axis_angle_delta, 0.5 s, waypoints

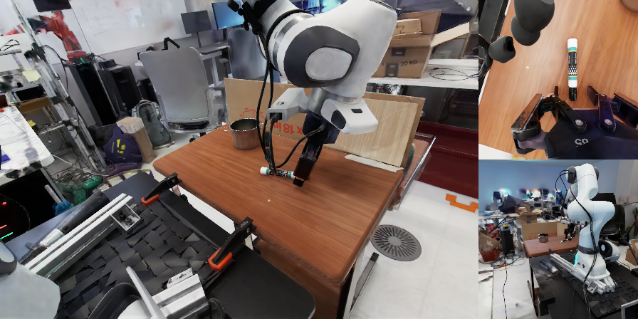R 554 -108 15, -11 28 -95, 93 36 0, 60. Camera 168 -363 355, 53 66 -53, 72 -68 -13

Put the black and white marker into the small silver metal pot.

position: 0.0 -0.1 0.0; rotation: 0.64 0.30 -0.71 0.5; gripper: 1.6
